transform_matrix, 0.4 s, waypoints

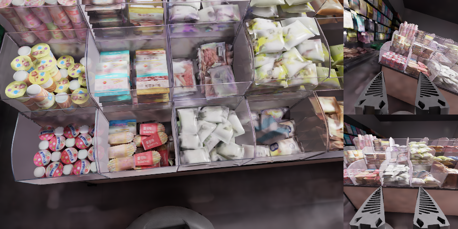R 213 -271 228, 93 -3 -37, -2 -100 2, 119. L 214 271 231, 93 2 -36, 14 -94 30, 119. Base. Camera 360 -16 948, 39 -9 -92, -15 -99 3
right matrix: 0.372 -0.022 0.928 0.213 0.006 -1.000 -0.027 -0.271 0.928 0.016 -0.371 0.228; gripper: 0.119
left matrix: 0.328 0.137 0.935 0.214 0.327 -0.945 0.024 0.271 0.886 0.298 -0.355 0.231; gripper: 0.119
base: 0.000 0.000 0.000

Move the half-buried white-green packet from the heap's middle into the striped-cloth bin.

right matrix: 0.372 -0.023 0.928 0.213 0.006 -1.000 -0.027 -0.271 0.928 0.016 -0.372 0.228
left matrix: 0.329 0.137 0.934 0.215 0.327 -0.945 0.024 0.271 0.886 0.298 -0.356 0.231
base: 0.020 -0.003 0.010
